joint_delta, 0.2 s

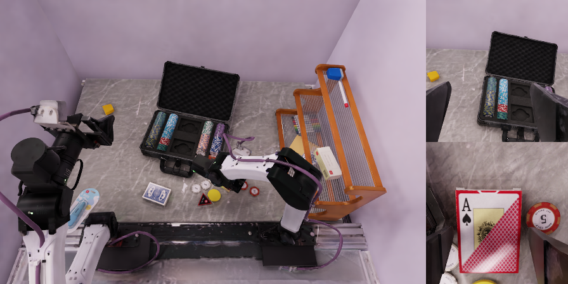R joints 58 102 57 -48 40 93, 219 -113 27, 53 -38 -76, -58 -82 1, 81. L joints 2 31 63 -30 11 -11, 212 274 414, 99 -15 4, -16 -97 18, 86. Camera -187 -1 951, 52 -4 -85, -1 -100 4

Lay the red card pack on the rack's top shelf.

R501501501505494507499
